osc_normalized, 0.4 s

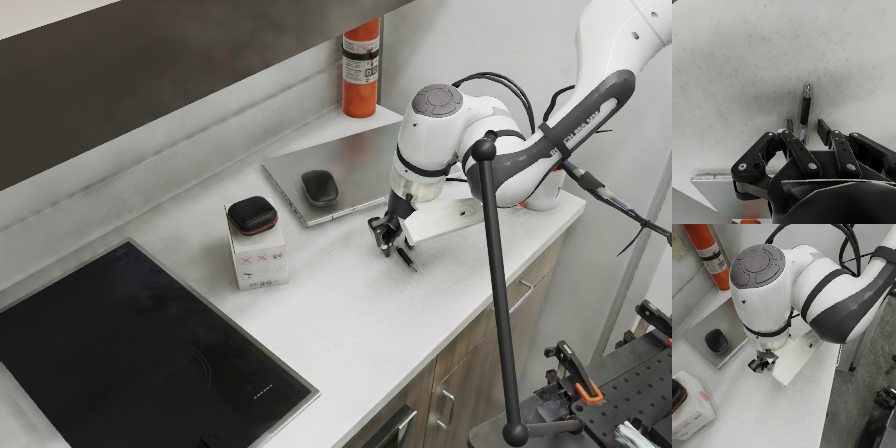R 535 195 14, 20 -1 -98, 8 100 1, 40. Camera -166 723 812, 66 -38 -65, -50 -87 0

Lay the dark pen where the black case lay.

[0.003, 0.008, -0.006, 0.009, 0.002, 0.000, 1.00]
